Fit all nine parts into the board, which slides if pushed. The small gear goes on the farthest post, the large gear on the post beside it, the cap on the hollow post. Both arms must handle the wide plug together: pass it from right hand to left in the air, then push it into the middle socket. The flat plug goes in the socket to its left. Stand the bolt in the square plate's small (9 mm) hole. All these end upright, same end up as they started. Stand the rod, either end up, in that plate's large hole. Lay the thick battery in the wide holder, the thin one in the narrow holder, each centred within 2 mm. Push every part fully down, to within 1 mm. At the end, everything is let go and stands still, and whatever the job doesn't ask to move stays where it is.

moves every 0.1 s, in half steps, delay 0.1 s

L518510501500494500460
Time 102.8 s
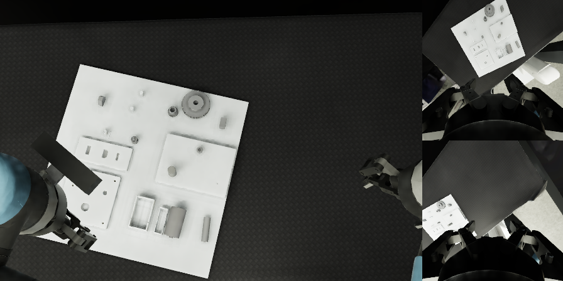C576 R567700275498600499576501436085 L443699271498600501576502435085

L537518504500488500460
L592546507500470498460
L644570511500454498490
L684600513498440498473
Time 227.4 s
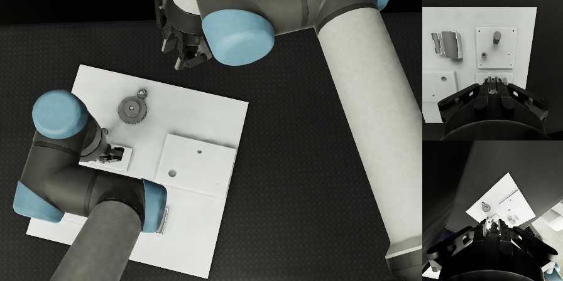C576 R484709339476596483557500418030 L442765307500600499403500525012

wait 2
L502502500
L502504500496500501490
L502504500
L502506500
L500506502
L500504502
L500504502
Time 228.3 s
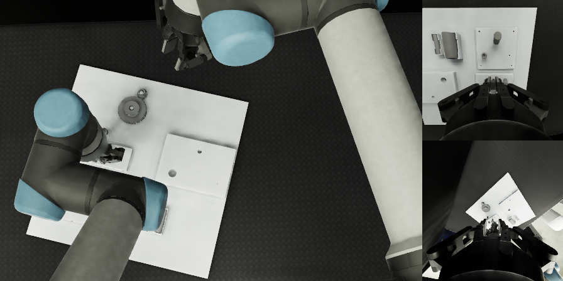C576 R484709338476596483557500418030 L442765307500600497403500525012

L500504502
L500504502
L500504502
L500504502
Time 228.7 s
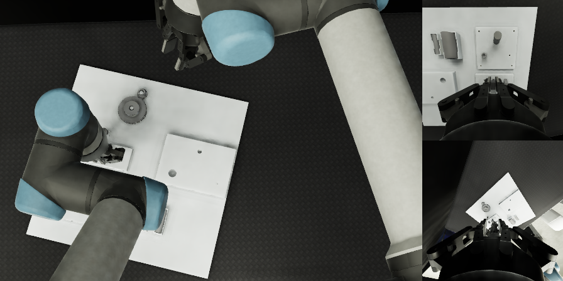C576 R484709338476596483557500418030 L442766307499600497403500525012

L500504502
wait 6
L500502500
hold
L500504500
hold
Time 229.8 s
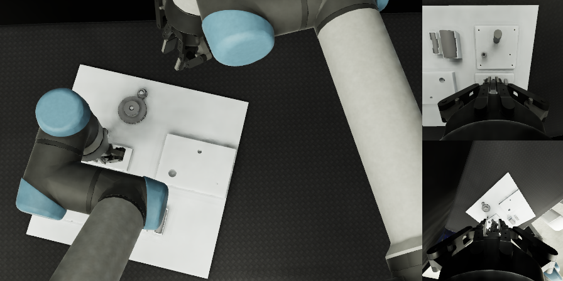C576 R484709338476596483557500418030 L442767307500600497403500525012

L500504500
L500506500
L500506500
L500508500
L500506500
L500508498
L500508498
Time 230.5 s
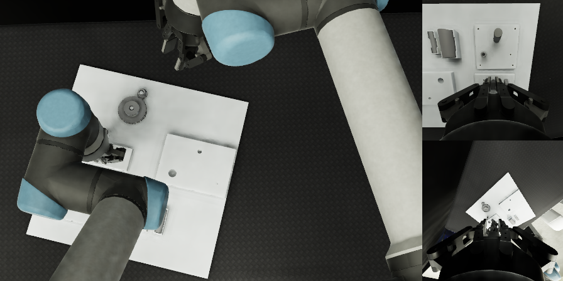C576 R484709338476596483557500418030 L442768307500600497403500525012

L500508498
L500508500
L500506500
L500506500
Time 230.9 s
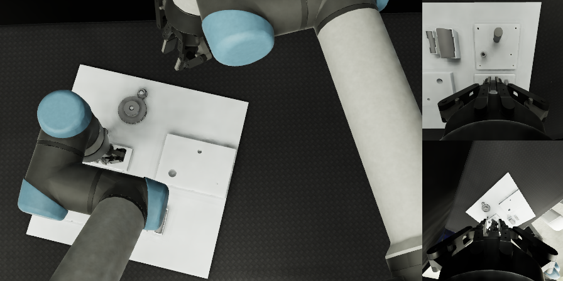C576 R484709338476596483557500418030 L442769307500600497403500525012

L500504500
hold
hold
hold
L500502498500500500514
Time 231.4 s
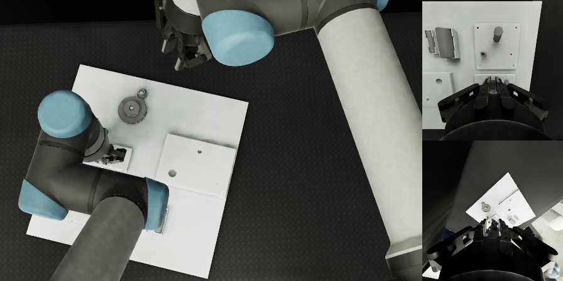C576 R484709338476596483557500418030 L442769307500600497403500525012

L500502498500500500507
L500502498500500500507
L500502498500500500507
hold
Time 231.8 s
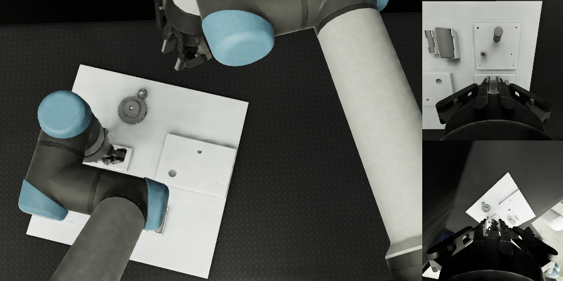C576 R484709338476596483557500418030 L442769307500600497403500525019

hold
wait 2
L500490500
L500480500
L500450502
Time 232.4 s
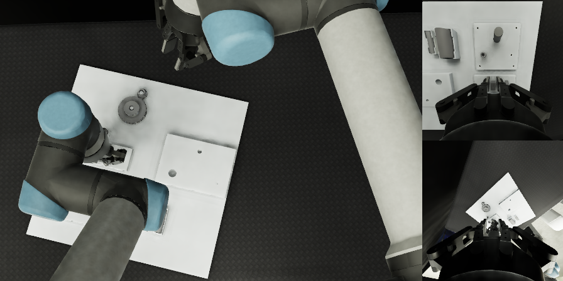C576 R484709338476596483557500418030 L442769307500600497403500525018

L500420502
L501396504
L501382504
L501374504
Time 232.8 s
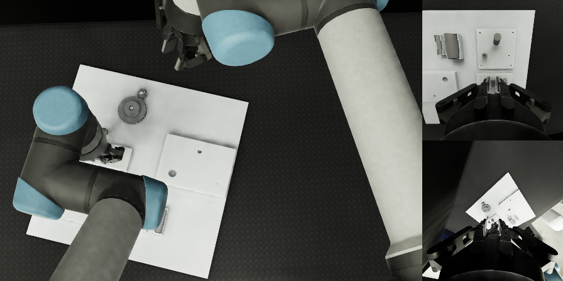C576 R484709338476596483557500418030 L442762307499600496403500525018

L501370504
L500388502
L500408502
L500436502
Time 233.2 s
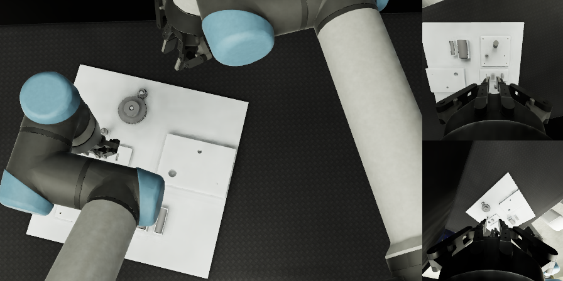C576 R484709338476596483557500418030 L442748307499600496403500525018

L500460502
L500476502
L500484502
L500488502
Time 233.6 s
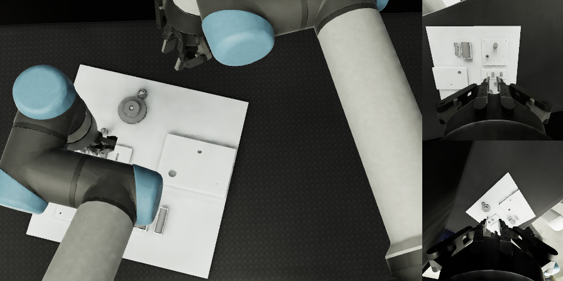C576 R484709338476596483557500418030 L442743307499600496403500525018

L501490504
L501492504
L500494502
hold
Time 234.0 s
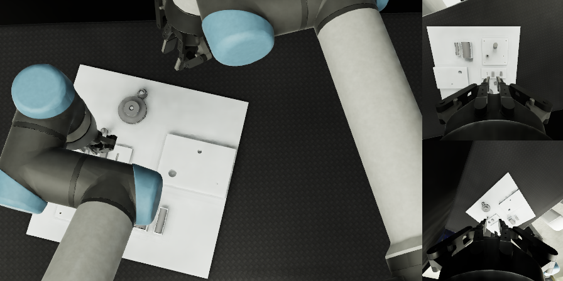C576 R484709338476596483557500418030 L442742307500600497403500525018

hold
hold
hold
hold
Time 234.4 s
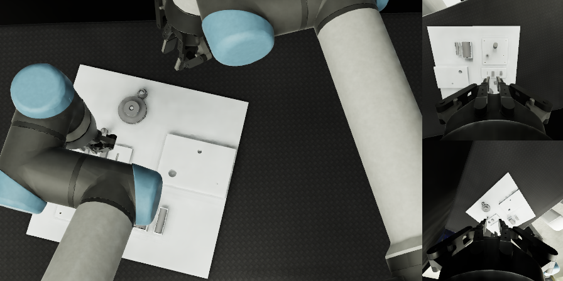C576 R484709338476596483557500418030 L442742307500600497403500525018

hold
hold
hold
hold
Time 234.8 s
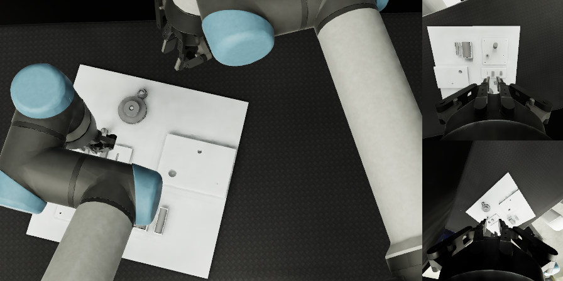C576 R484709338476596483557500418030 L442742307500600497403500525018

hold
hold
hold
hold
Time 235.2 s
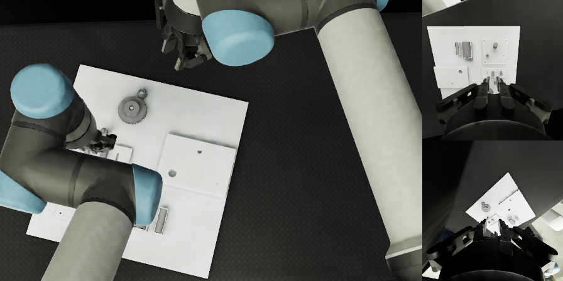C576 R484709338476596483557500418030 L442742307500600497403500525018

hold
hold
hold
hold
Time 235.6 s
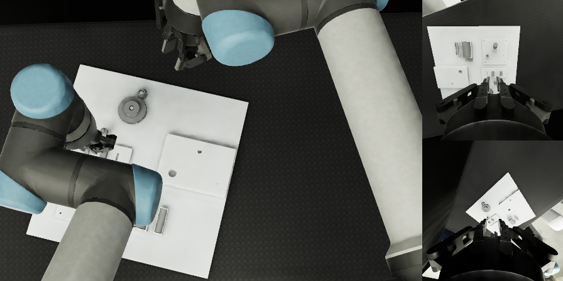C576 R484709338476596483557500418030 L442742307500600497403500525018

done
